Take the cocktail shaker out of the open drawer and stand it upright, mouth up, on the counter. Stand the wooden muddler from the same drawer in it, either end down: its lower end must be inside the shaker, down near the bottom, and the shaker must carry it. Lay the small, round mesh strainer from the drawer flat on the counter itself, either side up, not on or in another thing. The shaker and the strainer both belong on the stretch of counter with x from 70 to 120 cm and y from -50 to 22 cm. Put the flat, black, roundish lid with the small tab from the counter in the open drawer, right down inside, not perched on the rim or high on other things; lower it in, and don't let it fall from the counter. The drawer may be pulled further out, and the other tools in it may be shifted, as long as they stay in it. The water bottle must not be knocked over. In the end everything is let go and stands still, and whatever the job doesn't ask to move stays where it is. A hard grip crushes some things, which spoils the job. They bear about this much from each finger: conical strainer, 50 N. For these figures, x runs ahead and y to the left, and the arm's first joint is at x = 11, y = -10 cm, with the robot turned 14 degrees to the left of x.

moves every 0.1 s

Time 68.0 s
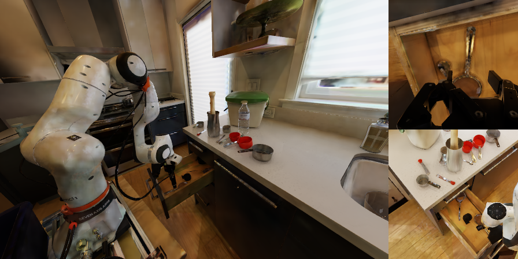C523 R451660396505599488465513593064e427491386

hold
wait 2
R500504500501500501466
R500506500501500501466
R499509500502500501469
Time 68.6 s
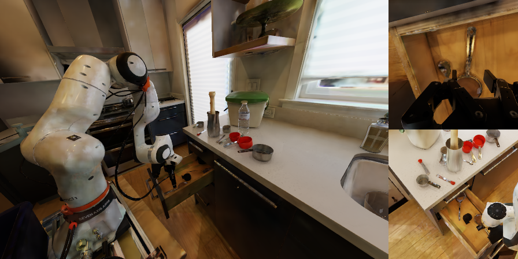C523 R451660396505599488465513593046e427491386

R498512500503501501479
R498513501503501501489
R497516502504501501500
R497518503504501501500
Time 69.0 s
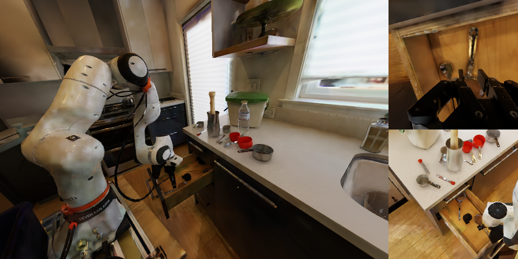C523 R451661395504599488466513593030e428492386

R497518504504500501500
R498519505504500501500
R499519506504500501500
R500519507504500500500
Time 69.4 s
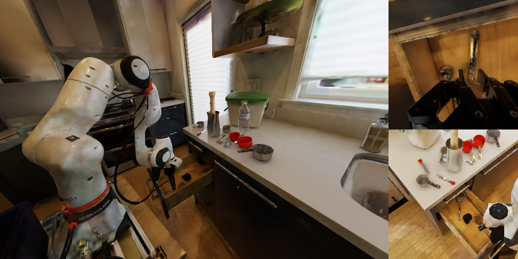C523 R450663394503599488466512593030e430494387

R501520508504500500500
R501521508503500500500
R502521508503500500500
R502521508503500500500
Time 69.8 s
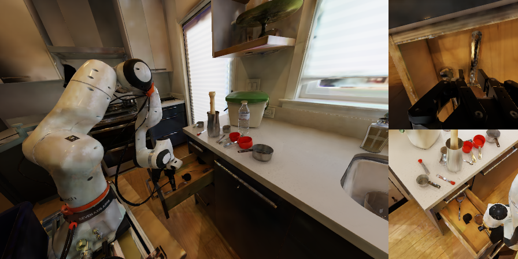C523 R450665394503599488466512593030e430496388

R501521508504500500500
R501521508504500500500
R501521508504500500500
R501522507503501500500
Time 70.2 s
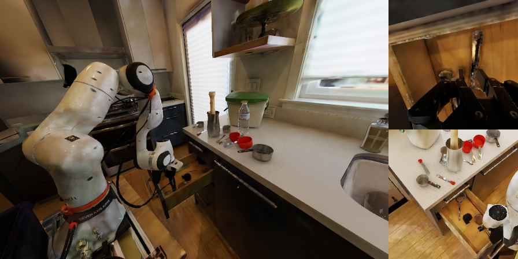C523 R450668393503599489466512593030e431499390

R501521508503501500500
R501518508503501500500
R501516508504501500500
R501513508504501500500
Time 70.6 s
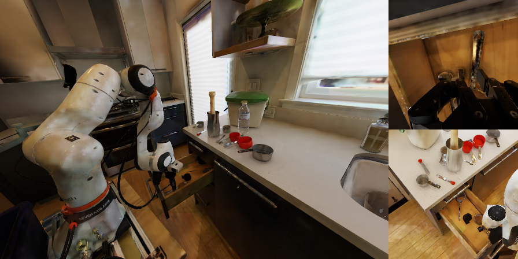C523 R450669394503599488465512593030e432501391

R500513507503501500500
R500512507503501500500
R500512508503501500500
R500511506503501500500
